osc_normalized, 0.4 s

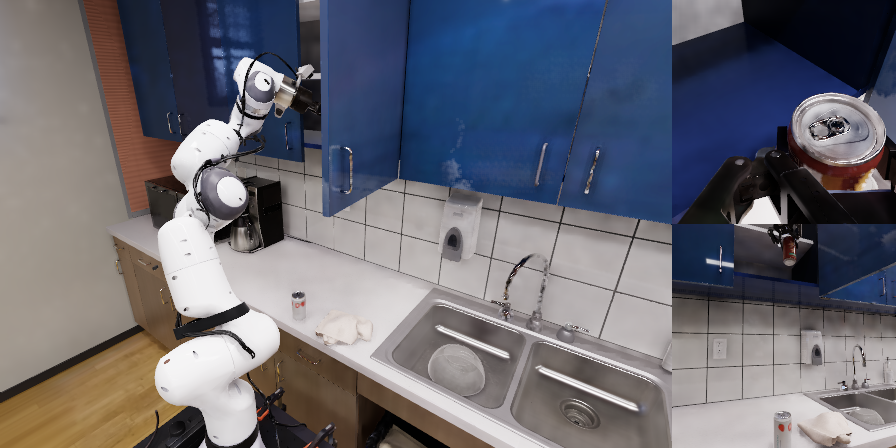R 653 172 753, 68 -58 -44, -65 -76 1, 58. Camera -327 -530 856, 75 55 -37, 59 -81 0

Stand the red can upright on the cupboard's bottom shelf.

[0.243, -0.039, -0.049, 0.005, 0.002, 0.219, 0.57]
